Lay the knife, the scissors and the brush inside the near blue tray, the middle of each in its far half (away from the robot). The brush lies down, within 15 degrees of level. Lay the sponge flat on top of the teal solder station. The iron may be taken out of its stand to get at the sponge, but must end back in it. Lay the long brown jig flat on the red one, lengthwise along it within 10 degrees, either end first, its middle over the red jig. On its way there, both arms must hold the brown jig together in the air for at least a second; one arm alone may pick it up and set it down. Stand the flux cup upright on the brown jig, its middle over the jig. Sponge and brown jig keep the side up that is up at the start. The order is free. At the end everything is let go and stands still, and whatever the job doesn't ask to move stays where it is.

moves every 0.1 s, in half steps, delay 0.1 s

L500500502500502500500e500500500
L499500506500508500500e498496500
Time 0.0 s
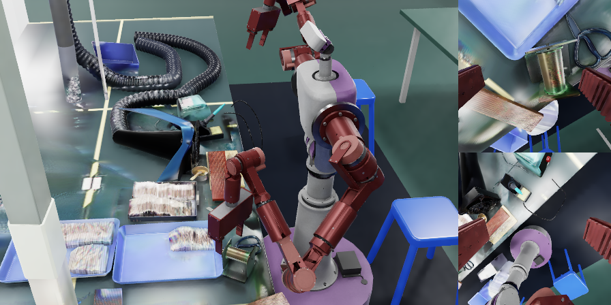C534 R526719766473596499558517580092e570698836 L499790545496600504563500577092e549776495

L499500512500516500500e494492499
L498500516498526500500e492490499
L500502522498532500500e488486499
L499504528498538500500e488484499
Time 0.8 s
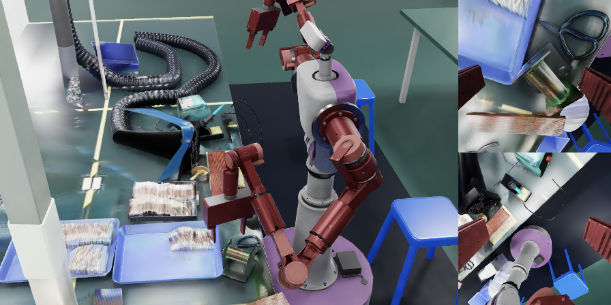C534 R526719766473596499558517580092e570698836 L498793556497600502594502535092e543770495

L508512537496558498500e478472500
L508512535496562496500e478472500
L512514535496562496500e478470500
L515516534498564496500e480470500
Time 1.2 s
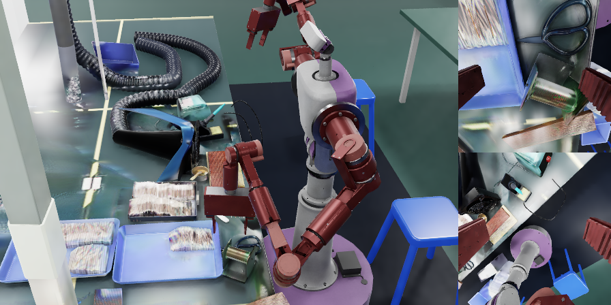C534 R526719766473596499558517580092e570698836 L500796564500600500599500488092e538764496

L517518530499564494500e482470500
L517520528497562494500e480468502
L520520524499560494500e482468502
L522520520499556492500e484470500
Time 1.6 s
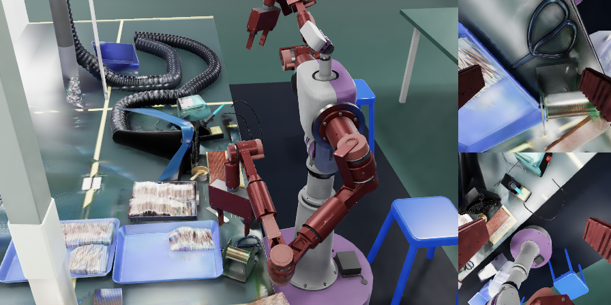C534 R526719766473596499558517580092e570698836 L504801572504600498577495437092e534757496

L520520516499554490500e484472502
L521520512499552490500e486474503
L521518510501546490500e488474501
L521518508501544490500e490476501
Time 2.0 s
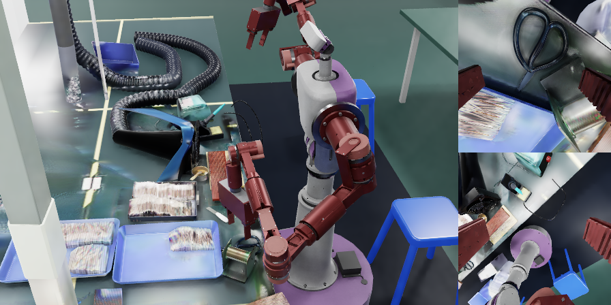C534 R526719766473596499558517580092e570698836 L509805575509599495549491413092e531752497

L517516506501538492500e490478501
L516512504501532492500e492480501
L516510502501528492500e494484499
L512510501501522494500e496486500
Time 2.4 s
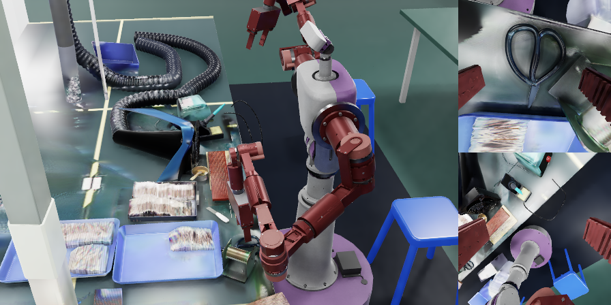C534 R526719766473596499558517580092e570698836 L512809577513599492522489403092e528748497

L508506499500514496500e498490498
L504502498502508498500e500494498
Le502498498
hold
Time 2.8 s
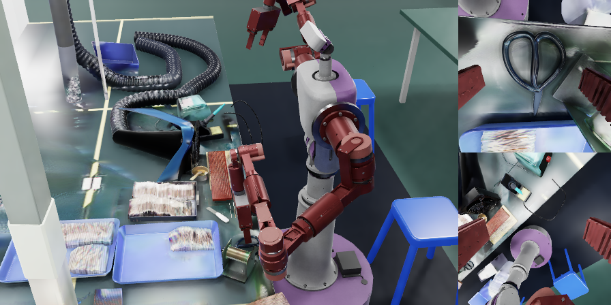C534 R526719766473596499558517580092e570698836 L514810577515599491511489401092e528746497

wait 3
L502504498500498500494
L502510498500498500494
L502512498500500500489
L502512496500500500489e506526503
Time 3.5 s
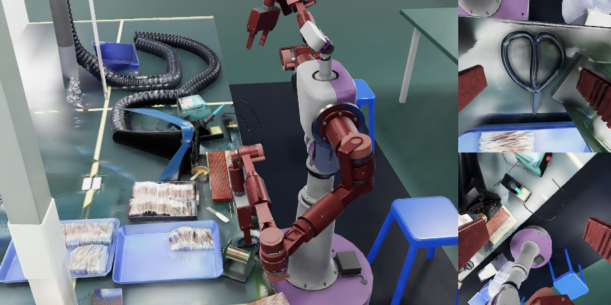C534 R526719766473596499558517580092e570698836 L514811576515599491512490401085e528747497

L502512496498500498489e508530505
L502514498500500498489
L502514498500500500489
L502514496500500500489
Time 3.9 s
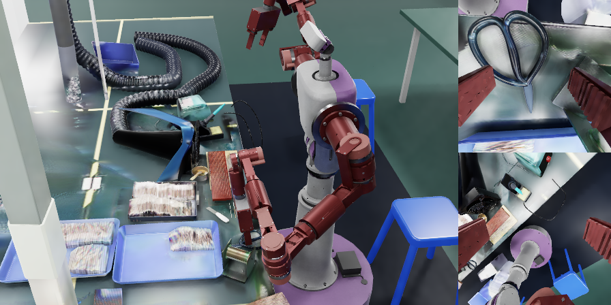C534 R526719766473596499558517580092e570698836 L515814576515598491512489401068e530751497

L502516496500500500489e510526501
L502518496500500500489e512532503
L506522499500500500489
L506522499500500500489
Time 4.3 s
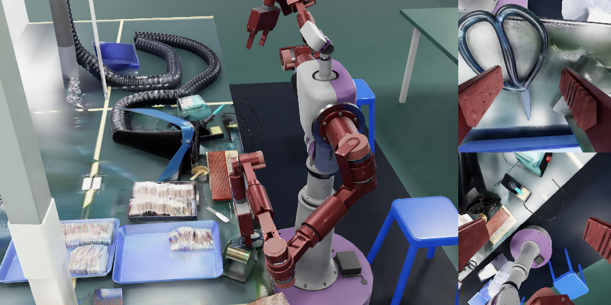C534 R526719766473596499558517580092e570698836 L515817575515598491512489401052e532755497

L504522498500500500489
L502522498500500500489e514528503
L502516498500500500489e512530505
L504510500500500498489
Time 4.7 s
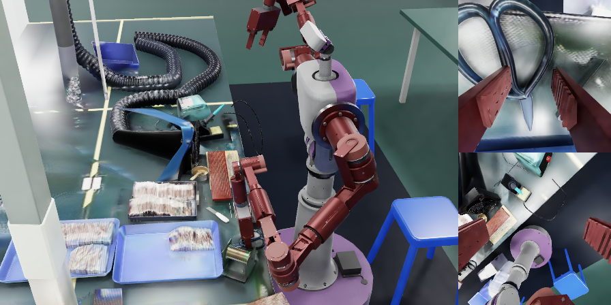C534 R526719766473596499558517580092e570698836 L515821575514599492511490401036e534759497

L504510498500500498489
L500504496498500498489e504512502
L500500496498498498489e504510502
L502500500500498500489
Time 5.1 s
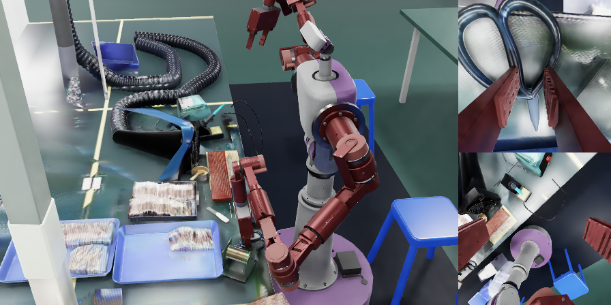C534 R526719766473596499558517580092e570698836 L516821576515599492510490401020e534760498

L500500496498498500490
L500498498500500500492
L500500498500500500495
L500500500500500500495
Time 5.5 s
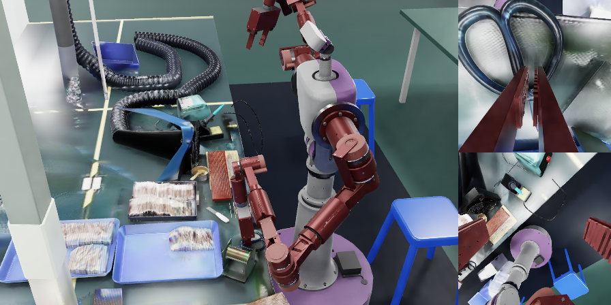C534 R526719766473596499558517580092e570698836 L516821575515598491511489401003e534761498

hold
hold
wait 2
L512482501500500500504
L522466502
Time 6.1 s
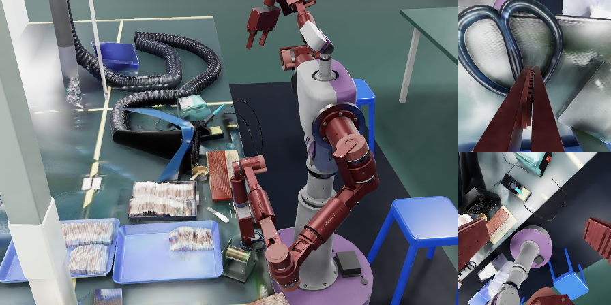C534 R526719766473596499558517580092e570698836 L517821575515598491511489401000e534760498

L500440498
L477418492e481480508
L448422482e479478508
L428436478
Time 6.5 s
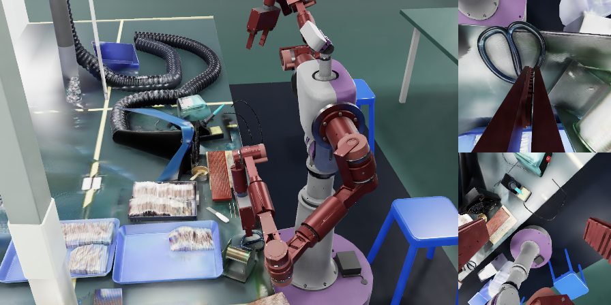C534 R526719766473596499558517580092e570698836 L515807573516598491511489401000e531756498

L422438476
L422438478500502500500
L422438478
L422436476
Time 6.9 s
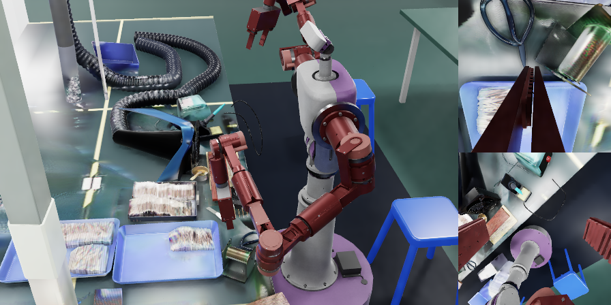C534 R526719766473596499558517580092e570698836 L498794568516598490510489401000e526748500

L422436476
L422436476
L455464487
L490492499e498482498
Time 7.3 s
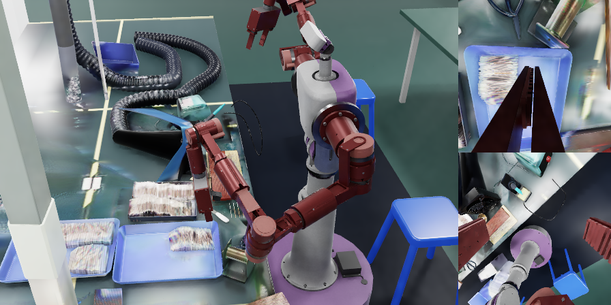C534 R526719766473596499558517580092e570698836 L482781563515598490511489401000e521740502

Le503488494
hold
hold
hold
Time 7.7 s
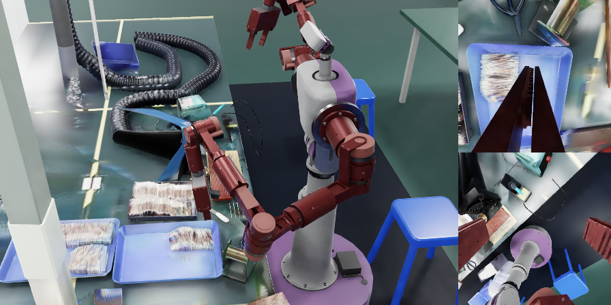C534 R526719766473596499558517580092e570698836 L482781564516598490510489401000e522739502

L512516505502498500500e507510495
L542556521504490500500e522538482
L585596537508480501500e543566470
L621614551512476497500e560582464
L641604555515474494500e568580465
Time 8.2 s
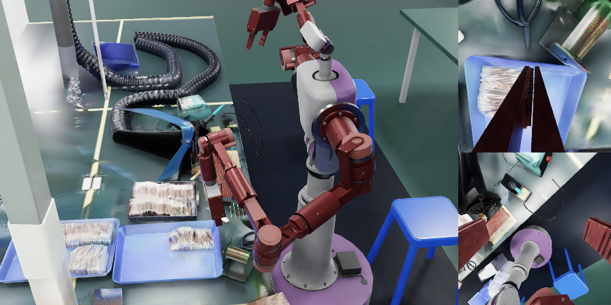C534 R526719766473596499558517580092e570698836 L495795570515599497521493403000e527747498

L632578548513478491500e563564471
L589546530509486493500e542538482
L537518512504494496500e517514492
L506502501
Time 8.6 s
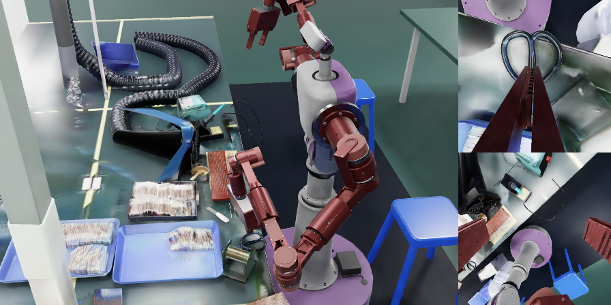C534 R526719766473596499558517580092e570698836 L518809578520598507535500406000e538759493

hold
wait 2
L502510502500500500527
L504520502498500500527
L504522502498500500510
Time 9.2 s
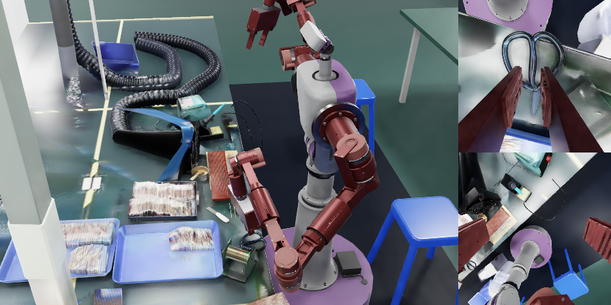C534 R526719766473596499558517580092e570698836 L517810578519598507535500406022e538759493

L502520504
L502512502e509526507
L502512502e511530509
L504516502
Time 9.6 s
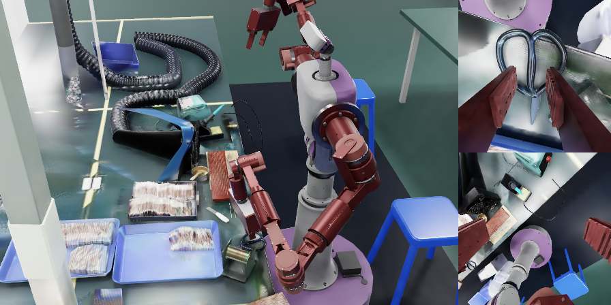C534 R526719766473596499558517580092e570698836 L518814578520598507535499407027e539762494

L504512502
L504512502
L502514500
L502512500e511524507
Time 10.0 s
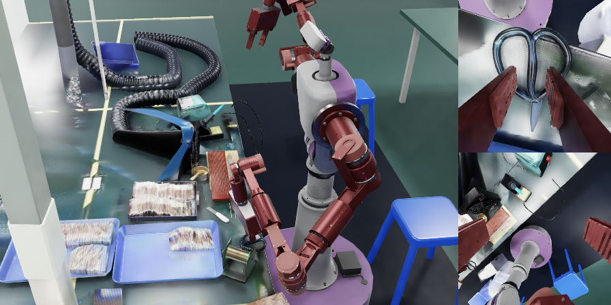C534 R526719766473596499557517580092e570698836 L518817579520598507535499407027e541765494

L502508500e511528509
L504510502
L502510502
L502508500
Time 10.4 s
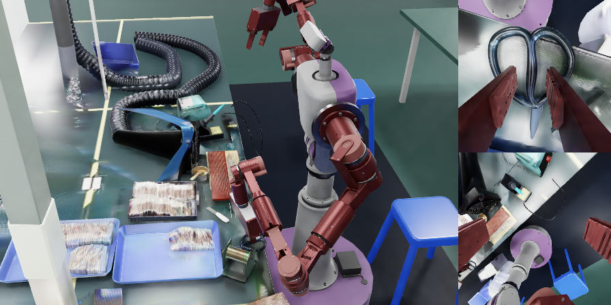C534 R526719766473596499557517580092e570698836 L519819579520598507535499407027e542769496

L502508500
L502508500e509520507
L502504500e511524509
L502504502
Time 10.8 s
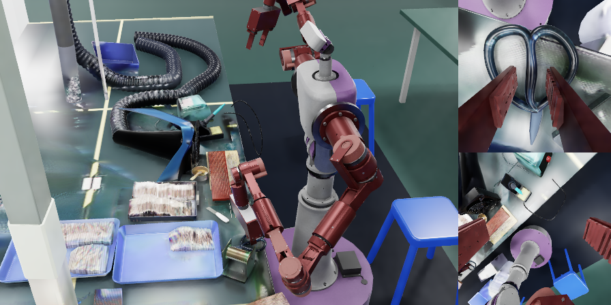C534 R526719766473596499557517580092e570698836 L519820579520598507535499406027e543771496

L502506502
L502506500
L502504500
L500504500e509518507
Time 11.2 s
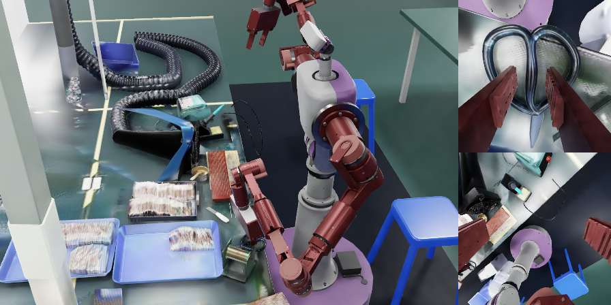C534 R526719766473596499557517580092e570698836 L519821579520598507535499407027e544773497

L500506500e511522509
L504506502
L502504500
L500504500
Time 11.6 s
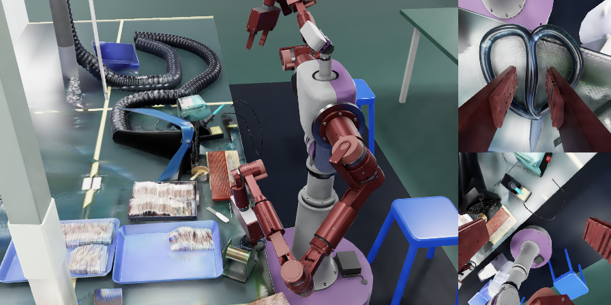C534 R526719766473596499557517580092e570698836 L520822579520598507535499406027e545775498

hold
L502504500e509518509
L502504500e511522509
L502504502
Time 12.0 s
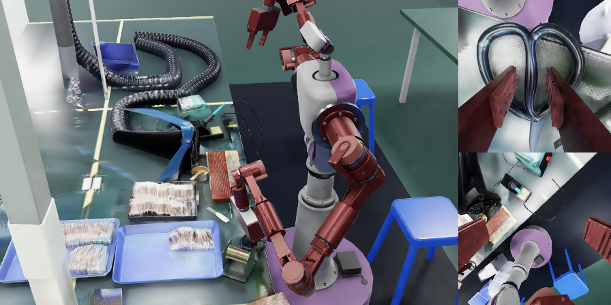C534 R526719766473596499557517580092e570698836 L520823579520598507535499406027e546777499

L500502500500500500494
L500502500500500500494
L500500500500500500489
L500500500500500500489
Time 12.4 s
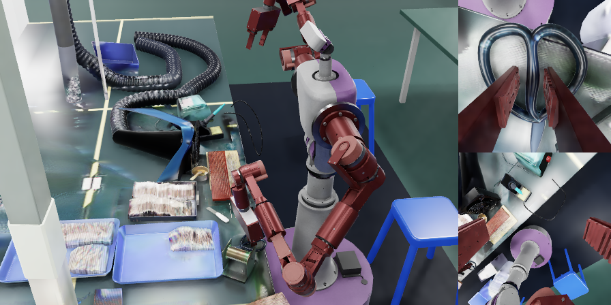C534 R526719766473596499557517580092e570698836 L520823580519598507535500406019e547778500

L500500500500500500491
L500500500500500500493
L500500500500500500494
L500500500500500500495
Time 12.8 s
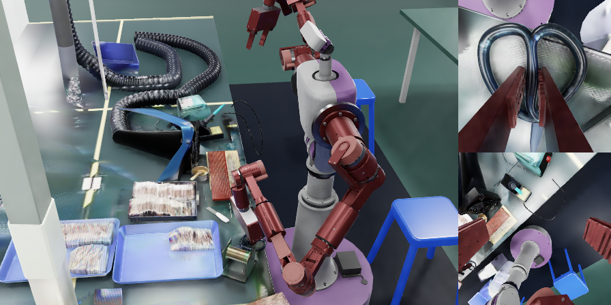C534 R526719766473596499557517580092e570698836 L520823580519598507535500406012e547778500

L500500500500500500495
L500500500500500500504
hold
hold
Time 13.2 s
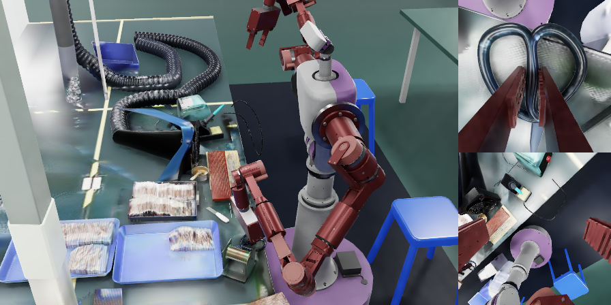C534 R526719766473596499557517580092e570698836 L520823580519598507535500406012e546778500

hold
L500456500
L500414500
L467416488502508502500
L436430477502516502500
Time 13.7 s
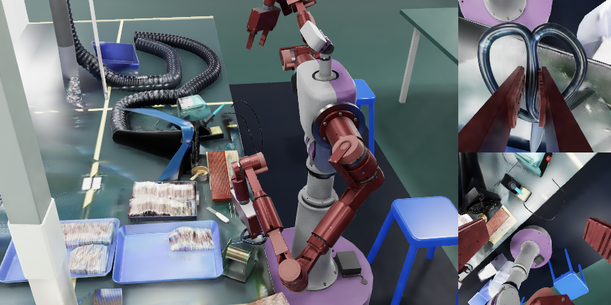C534 R526719766473596499557517580092e570698836 L519813579520598506534499406012e542775501

L426436474500516500500
L422436474500516500500
L423436472500516502500
L425438472500514502500
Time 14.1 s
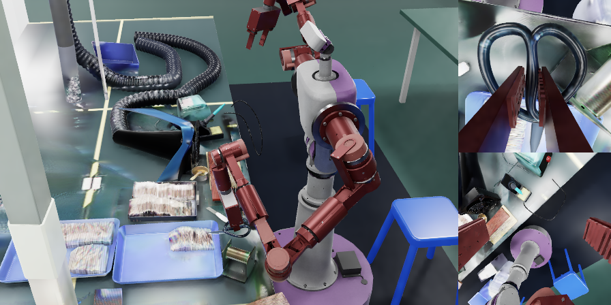C534 R526719766473596499557517580092e570698836 L503799573521598504522499402012e533766502

L457464485500508500500
L488490499e495478493
Le501486490
hold
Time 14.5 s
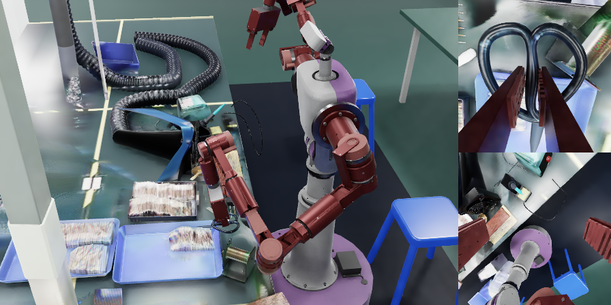C534 R526719766473596499557517580092e570698836 L496793571521598503516499401012e528759503

hold
hold
L494502501e500496498
L476512503502502496500e492492503
L451524505505504492500e483484512
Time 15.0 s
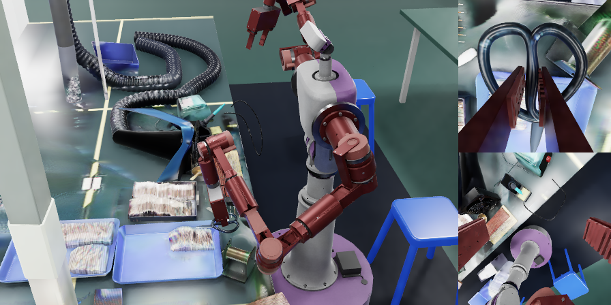C534 R526719766473596499557517580092e570698836 L495793571522598503516500401012e527758504

L429534505505506492500e474476519
L412542499503506494500e467470525
L401548487503504494500e465464528
L392548472e465462530
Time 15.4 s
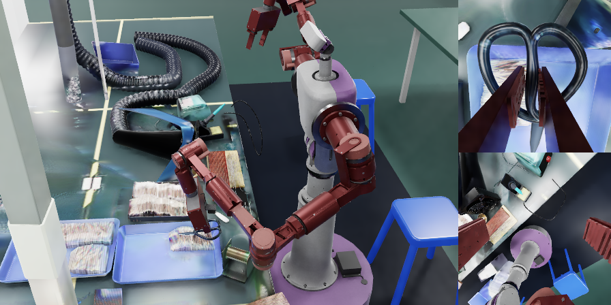C534 R526719766473596499557517580092e570698836 L478802570527596505511502401012e522753507

L388546456500502502500e467460531
L391540444497502506500e471460529
L400530435495500508500e473462529
L416518435495500510500e479468524
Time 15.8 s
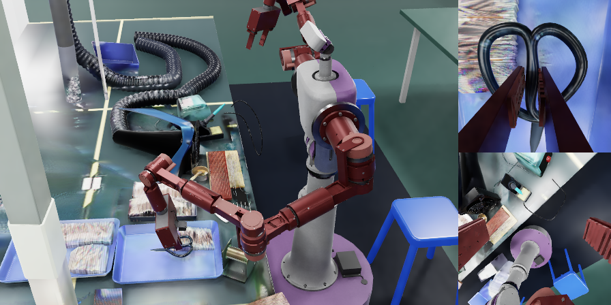C534 R526719766473596499557517580092e570698836 L455812560525597504509502400012e515745514

L435510445495500508500e484476518
L463504466e491486513
L487500489e498494504
L496500498
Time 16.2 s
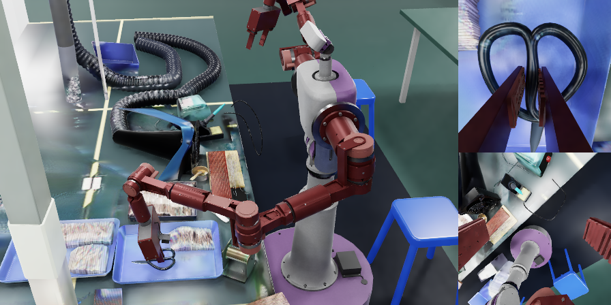C534 R526719766473596499557517580092e570698836 L444814550522598502509500400012e512741517

hold
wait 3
L500510500
L500522500498500502500
L500528500
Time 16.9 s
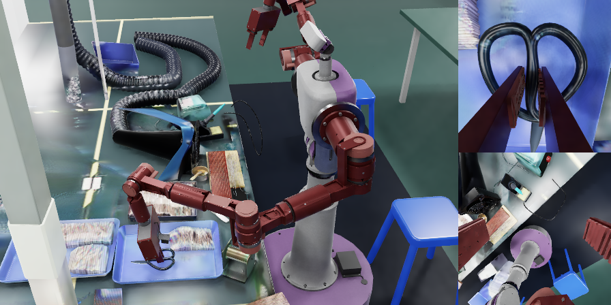C534 R526719766473596499557517580092e570698836 L443815550521598501509500400012e512741518

L500530500
L500528500
L502518498
L502510500
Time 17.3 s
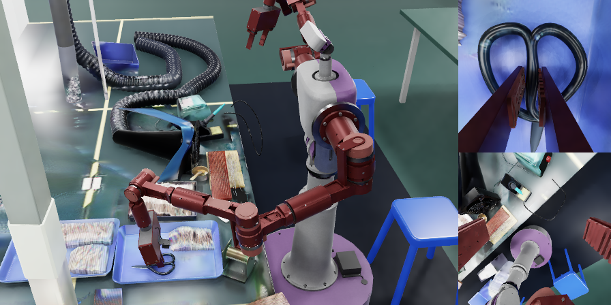C534 R526719766473596499557517580092e570698836 L443820551521598501509499400012e512743518

L500508500
L500506500500500502516
L500502500500500502516
L500500498500500500505
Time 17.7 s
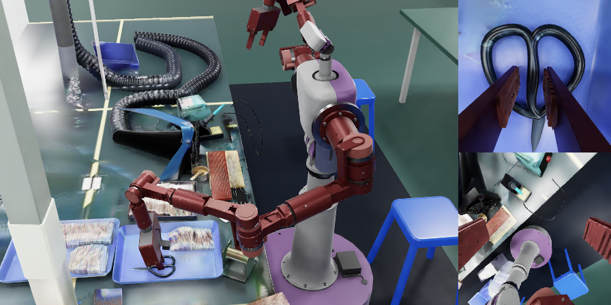C534 R526719766473596499557517580092e570698836 L443822551520598500508499400024e513744518

hold
hold
hold
L505462509502504502509
L512424515502508504509
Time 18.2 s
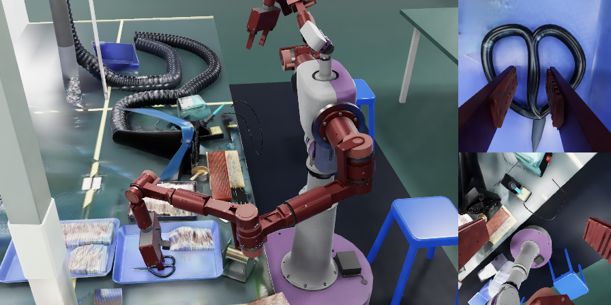C534 R526719766473596499557517580092e570698836 L444821551520598500507499400030e513743517

L529424533503520508500
L543440549505530511500
L548444555505530513500
L549444553505530513500
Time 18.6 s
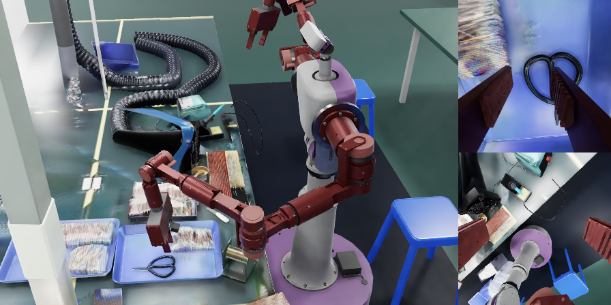C534 R526719766473596499557517580092e570698836 L451807560514599501491502400035e516739510

L547444553505532513500
L547444553505530513500
L547444553505530513500
L546444555504532515500
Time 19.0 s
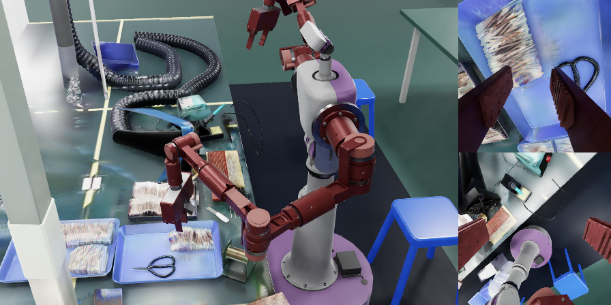C534 R526719766473596499557517580092e570698836 L461795572505600502468504405035e518737506

L548444555505530513500
L548444555505530513500
L525468531503518508500
L506492505
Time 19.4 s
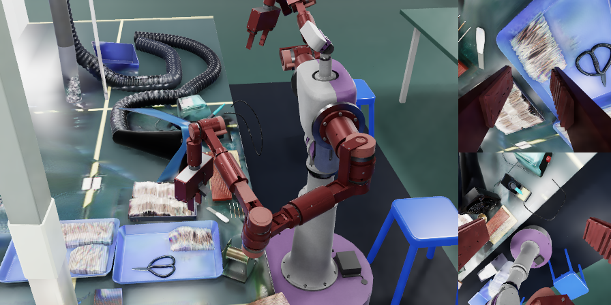C534 R526719766473596499557517580092e570698836 L472782584496600506447503415035e519735505

hold
hold
L507522513498504502500e497510506
L529572547497514506500e496538516
L565620589499526510500e495568528
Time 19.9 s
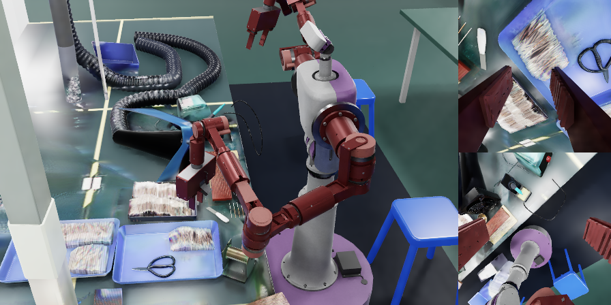C534 R526719766473596499558517580092e570698836 L472786585494600505445501416035e519737505

L597630613503534512500e498582534
L611608612509534509500e503578532
L583564575510522505500e506552521
L537524530504510500500e503522508
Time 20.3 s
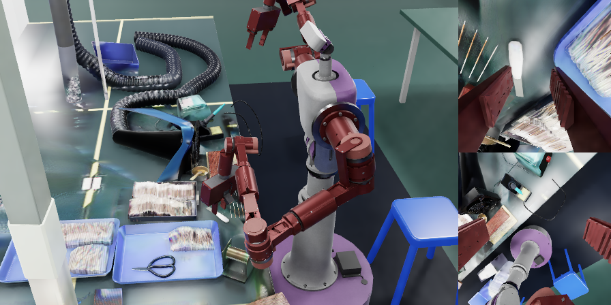C534 R526719766473596499558517580092e570698836 L492810607488599511428499431035e518750511

L508504505
L500500500
hold
hold
